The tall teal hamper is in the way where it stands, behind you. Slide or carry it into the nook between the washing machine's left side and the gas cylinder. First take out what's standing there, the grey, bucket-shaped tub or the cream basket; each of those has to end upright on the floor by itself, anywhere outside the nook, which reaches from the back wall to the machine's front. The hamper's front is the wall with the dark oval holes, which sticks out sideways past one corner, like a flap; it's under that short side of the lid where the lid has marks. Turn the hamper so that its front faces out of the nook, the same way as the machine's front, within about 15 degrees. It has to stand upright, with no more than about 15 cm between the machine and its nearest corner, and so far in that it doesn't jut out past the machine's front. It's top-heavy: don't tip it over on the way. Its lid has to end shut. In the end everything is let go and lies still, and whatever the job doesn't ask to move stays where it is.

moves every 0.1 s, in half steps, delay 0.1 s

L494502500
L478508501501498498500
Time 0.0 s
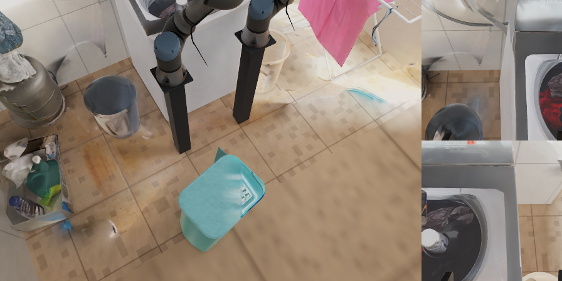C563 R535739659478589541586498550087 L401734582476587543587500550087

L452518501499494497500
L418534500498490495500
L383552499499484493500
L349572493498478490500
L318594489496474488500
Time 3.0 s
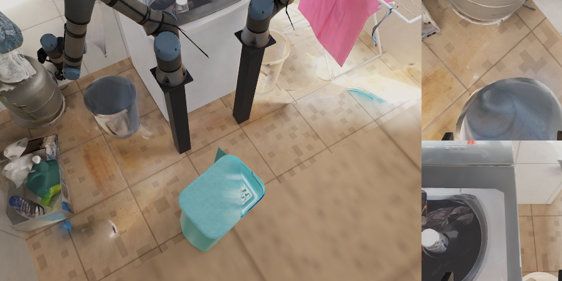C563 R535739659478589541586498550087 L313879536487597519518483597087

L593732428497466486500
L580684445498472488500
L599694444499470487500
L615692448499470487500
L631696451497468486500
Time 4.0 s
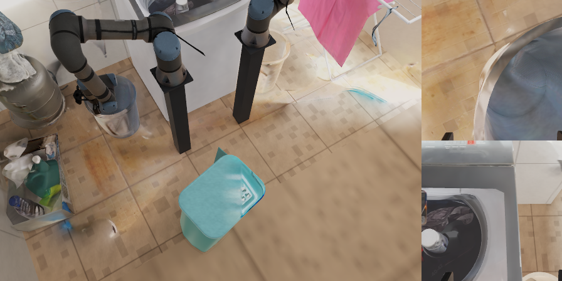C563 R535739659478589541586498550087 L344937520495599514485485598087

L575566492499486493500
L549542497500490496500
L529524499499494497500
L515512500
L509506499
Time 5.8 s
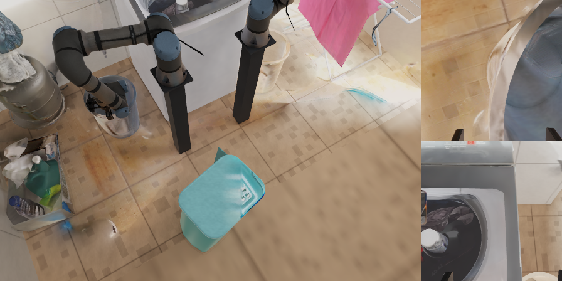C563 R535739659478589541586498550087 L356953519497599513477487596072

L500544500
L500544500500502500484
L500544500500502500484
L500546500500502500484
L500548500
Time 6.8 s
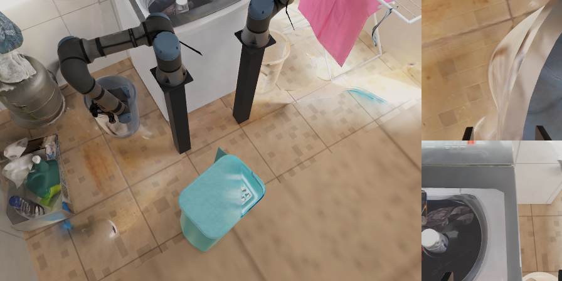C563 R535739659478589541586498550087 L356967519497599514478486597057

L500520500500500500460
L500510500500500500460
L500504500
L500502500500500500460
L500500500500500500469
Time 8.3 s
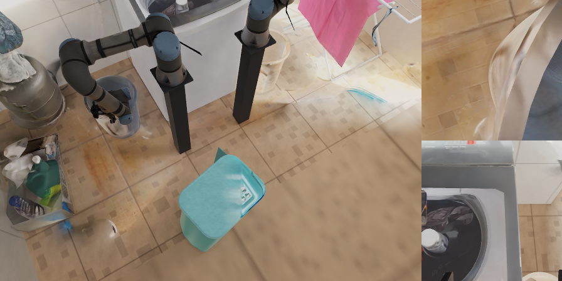C563 R535739659478589541586498550087 L356970519498599513478486597007

L499454502
L499410502
L499368502
L499340502
L500372500
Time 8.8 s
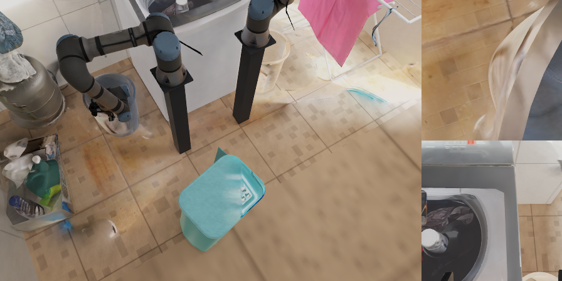C563 R535739659478589541586498550087 L356958518497599513478486596007

L502410501
L502450501
L502476501
L502490501
L502496501
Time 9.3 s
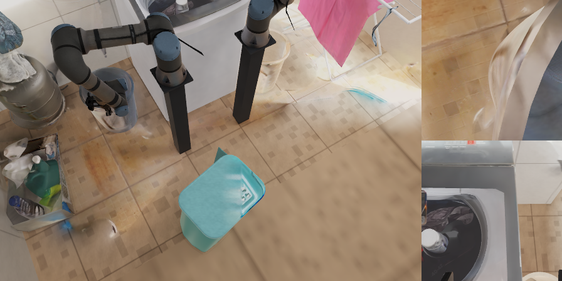C563 R535739659478589541586498550087 L356947519497599513478486596007

hold
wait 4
L498502490500496500493
L494504458500480500493
L490504409500456500493
L490506353498428499493
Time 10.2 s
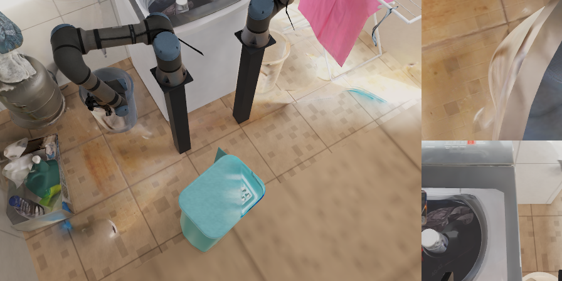C563 R535739659478589541586498550087 L356947516497599513474486595007

L498508293498400499493
L514510244498376499493
L517508288498398499493
L542508261498386499493
L569510243498374499493
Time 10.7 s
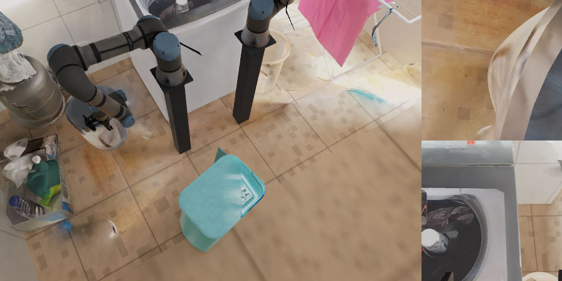C563 R535739659478589541586498550087 L356948488492599510433487573007

L561508292498398499493
L590508269500384500493
L617508263500374500493
L600506312500400500493
L623506304500392500493
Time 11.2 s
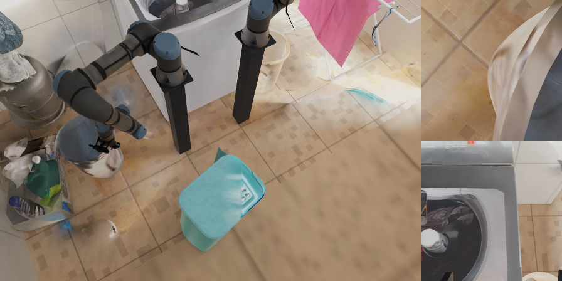C563 R535739659478589541586498550087 L368949450488599502402487516007

L638508315499392502493
L649508322499392502493
L644506343499400502493
L617504382499422502493
L582504424500448500493
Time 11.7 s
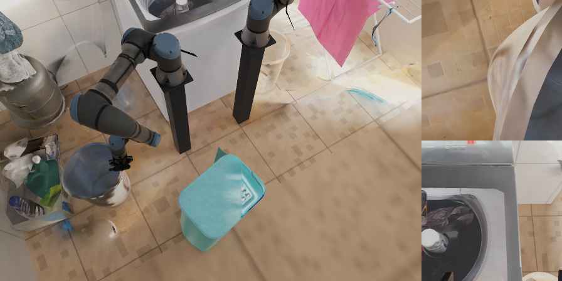C563 R535739659478589541586498550087 L386950426487599496406487469007

L549502456500470500493
L526502479500484500493
L513502490500492500493
L506502496
hold
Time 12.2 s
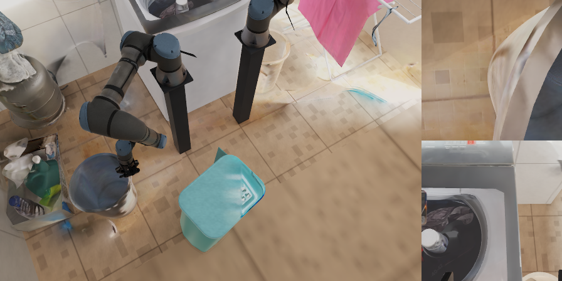C563 R535739659478589541586498550087 L394950419488599494413487453007

hold
L498504488498498499493
L492518462500492500493
L484536419500482500493
L474556370501470498493
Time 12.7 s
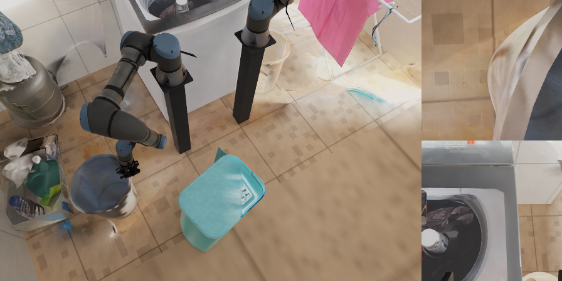C563 R535739659478589541586498550087 L394951416488599493414486451007

L465568320501458498493
L457570276501448498493
L451562245500442500493
L461542297500454500493
L459528288500452500493
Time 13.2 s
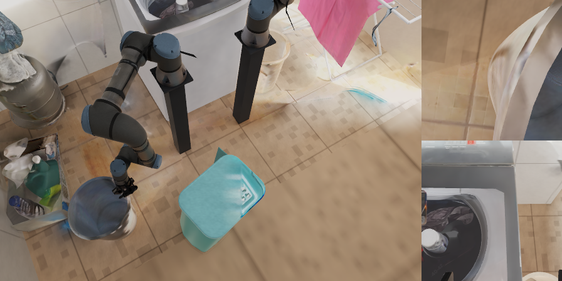C563 R535739659478589541586498550087 L389961390490599491426487434007

L460512286500452500493
L459498277500450500493
L461484282500450500493
L469476311500456500493
L475476357500466500493
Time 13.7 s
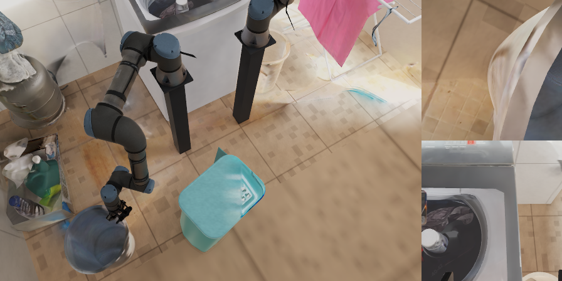C563 R535739659478589541586498550087 L382962354493599489448487416007

L485480407500478500493
L490488446500488500493
L494492474500494500493
L496496488
L498498495
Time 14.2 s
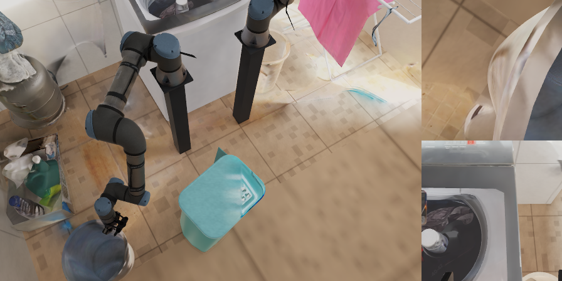C563 R535739659478589541586498550087 L381960343494599488456487411007

hold
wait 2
L498512499
L496524498
L496534498
L496532498
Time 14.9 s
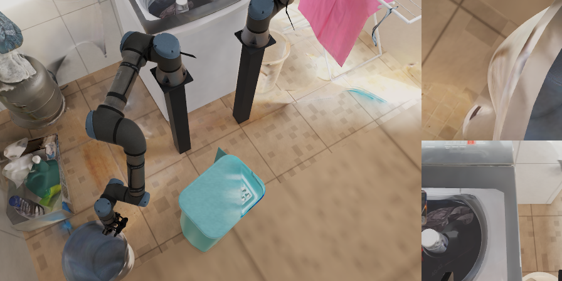C563 R535739659478589541586498550087 L381961343494599488457487411007

L496536498
L497538497
L495542496
L497534497
L496524498499500502540
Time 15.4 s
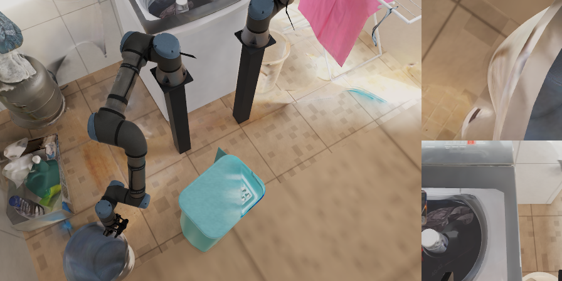C563 R535739659478589541586498550087 L380967342494599488456487411007

L498514499499500502540
L497508501499500502540
L498504499498500499540
L501504503500500500540
L501504503500500500530
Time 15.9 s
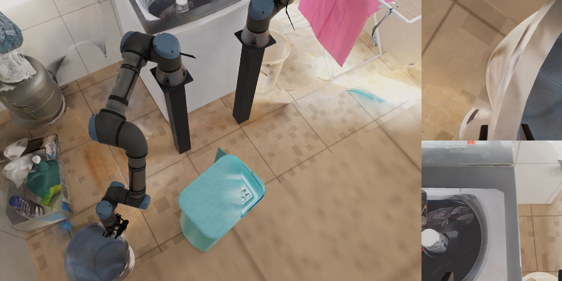C563 R535739659478589541586498550087 L380969341494599488456486411039

L501502503500500500515
L499500502500500500514
L499500502500500500509
hold
hold
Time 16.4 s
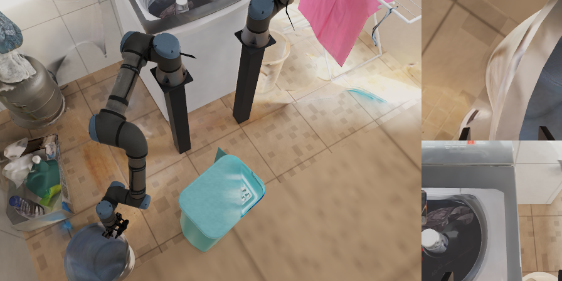C563 R535739659478589541586498550087 L380969342494599487457486411061

hold
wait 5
L504466502500500500508
L504434506500500500508
L505404509500500500517
L506384511500500500517
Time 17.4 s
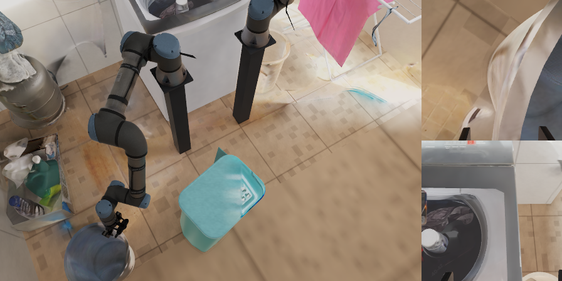C563 R535739659478589541586498550087 L380965343494599488457486411066

L508374512500500500521
L509368515500500500518
L509398510500500500512
L506430507500500500509
L505460504
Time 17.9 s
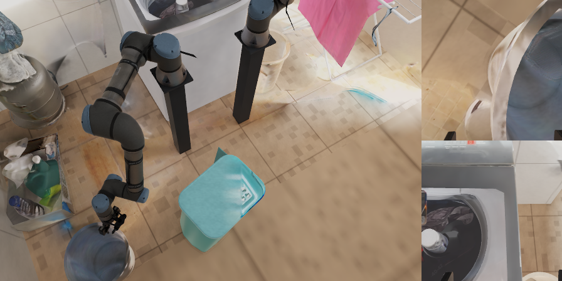C563 R535739659478589541586498550087 L381949344494599488457487411085

L504480502
L503490499
L501494498
L501496498
hold
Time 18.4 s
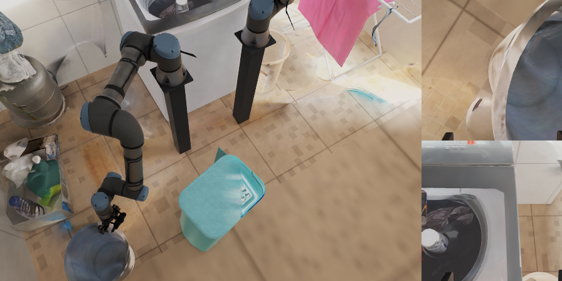C563 R535739659478589541586498550087 L381945345494599488457487411087

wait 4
L506492496499502497500
L524462489499502493500
L554418479499506487500
L591364473498508480500
L628310474499510471500
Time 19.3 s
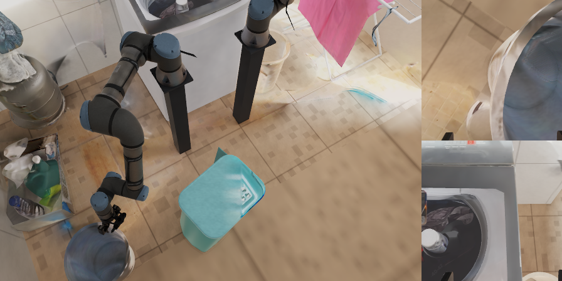C563 R535739659478589541586498550087 L384941343496599488455487412087

L663260484500514463500
L636302492502510470500
L658276512504512465500
L618336515505510474500
L646302535507512468500
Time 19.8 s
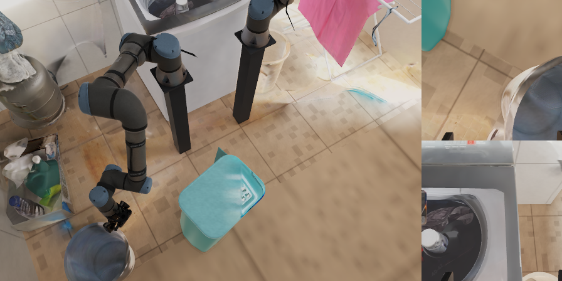C563 R535739659478589541586498550087 L406908341513598487448496415087

L670270560509514463500
L641310557506512470500
L661288583510514465500
L617346567506510474500
L635326591511512470500
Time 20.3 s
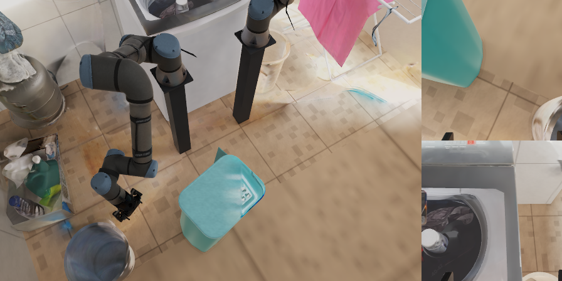C563 R535739659478589541586498550087 L428878349528595490443508418087

L646316613514512467500
L618352595511510474500
L622350612513510473500
L612362614513510473500
L603376611513510475500
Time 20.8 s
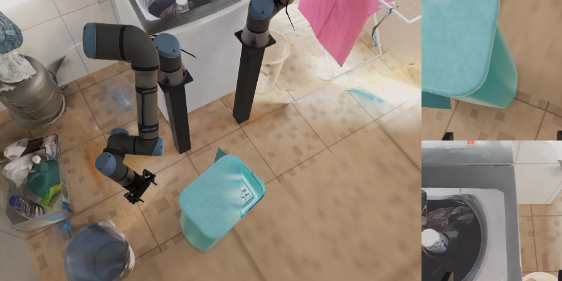C563 R535739659478589541586498550087 L445856362540591493441520422087

L582402593510508480500
L555434564508504486500
L533462540506502492500
L517480522
L508490512
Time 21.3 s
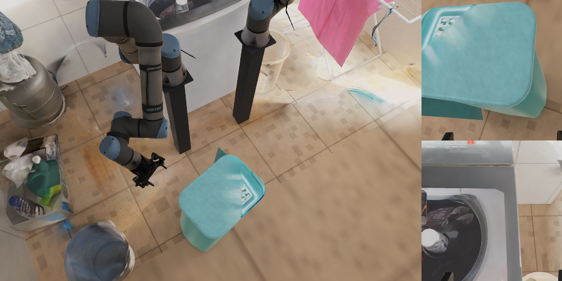C563 R535739659478589541586498550087 L457842374548588496440529425087

L504496506
L502498505
hold
hold
hold
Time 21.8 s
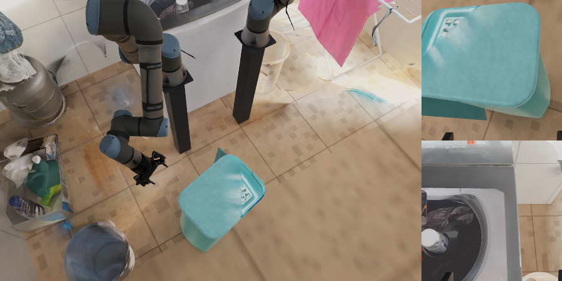C563 R535739659478589541586498550087 L457841375549587496441530425087

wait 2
L507508499
L527524503503500503500
L557552509507500509500
L595586522514498514500
L630618537517498522500
L662646557521498528500
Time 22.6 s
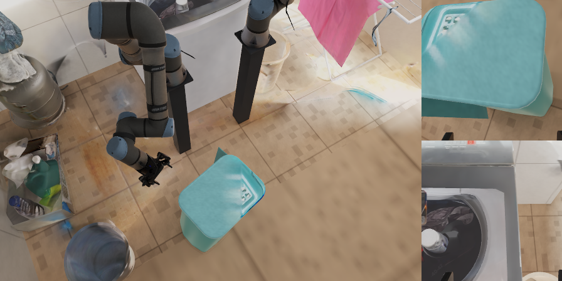C563 R535739659478589541586498550087 L464846376546589499440530426087

L685666580520498535500
L649634569514498528500
L656642589513498531500
L658648610509500534500
L666660637505500539500
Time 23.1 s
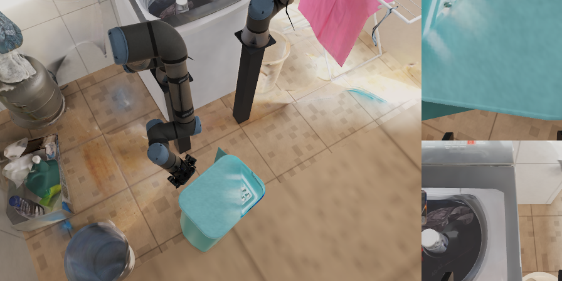C563 R535739659478589541586498550087 L488868386532594508436528428087

L630628613502500531500
L625628631497500533500
L615624644492502536500
L610624661487502536500
L599620672481502535500
